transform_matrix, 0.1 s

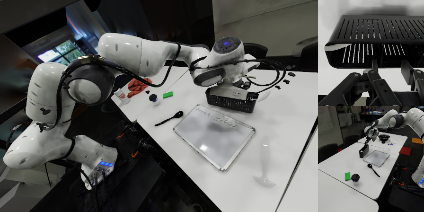R 745 -372 145, 41 6 -91, -9 100 3, 40. Camera 250 -541 610, 30 72 -63, 66 -63 -41
matrix: -0.906 -0.087 0.414 0.745 -0.067 0.996 0.061 -0.372 -0.417 0.028 -0.908 0.145; gripper: 0.040

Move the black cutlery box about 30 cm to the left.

matrix: -0.913 -0.069 0.403 0.756 -0.062 0.998 0.031 -0.380 -0.404 0.003 -0.915 0.119
